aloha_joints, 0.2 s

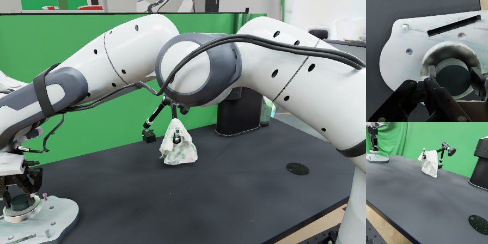R joints 39 63 21 -55 -20 115 71, 501 602 101, -1 0 -100, 25 97 -1, 47. Camera -146 422 561, 84 -37 -41, -41 -91 0
[0.674, 1.099, 0.371, -0.956, -0.351, 2.007, 1.240, 0.56]

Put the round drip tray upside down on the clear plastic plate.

[0.708, 1.198, 0.358, -0.834, -0.361, 1.996, 1.232, 0.08]
